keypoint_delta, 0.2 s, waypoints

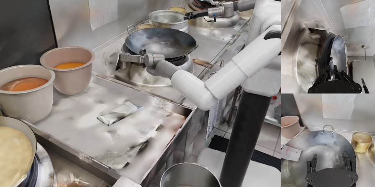R 288 529 1641, -94 24 24, 25 2 97, 70. L -4 633 1283, -28 34 90, 5 -93 37, 9. Camera 875, 0 56 83, 100 0 0

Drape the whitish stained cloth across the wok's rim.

R500500500498500496501500504 L499506497499511496500494503
